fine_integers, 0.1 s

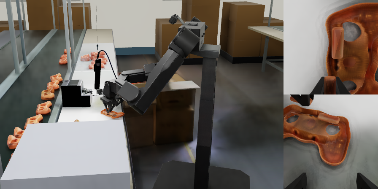R 578 17 31, 9 81 -58, 99 -11 0, 56. L 551 150 41, 16 -8 -98, -44 -90 0, 12. Base. Camera -122 1827 797, 26 -90 -34, -96 -27 0
57813,1695,3078,-17560,-15693,-9061,5582,55079,15005,4065,30116,-6934,2737,1247,0,0,0

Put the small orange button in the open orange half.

57814,1695,3082,-17568,-15694,-9058,5576,55058,14149,3743,29996,-6777,3000,735,-22,-7,2
